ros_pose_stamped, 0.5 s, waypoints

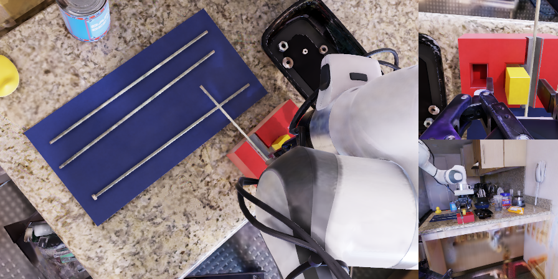R 510 -46 91, 0 1 -100, -67 75 1, 56. Camera 455 200 708, 10 -19 -98, -2 -98 19
pose: {position: {x: 0.5103, y: -0.0456, z: 0.0909}, orientation: {x: 0.356, y: -0.934, z: -0.004, w: 0.001}}
gripper: {position: 0.0556}

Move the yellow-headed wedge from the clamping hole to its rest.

pose: {position: {x: 0.5080, y: -0.0468, z: 0.0895}, orientation: {x: 0.358, y: -0.934, z: -0.002, w: 0.002}}
gripper: {position: 0.0555}
